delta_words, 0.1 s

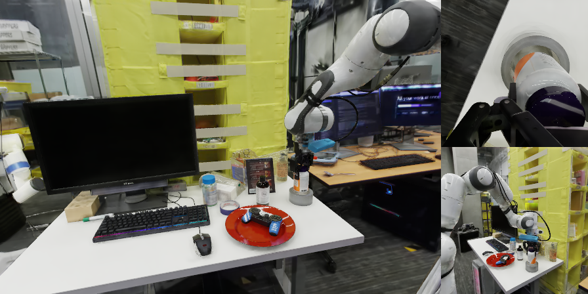R 340 401 904, 0 100 0, -82 0 -58, 64. Camera 521, -2 26 97, 100 6 0

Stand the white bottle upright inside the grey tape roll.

R down 12 tipaway 0 close 39
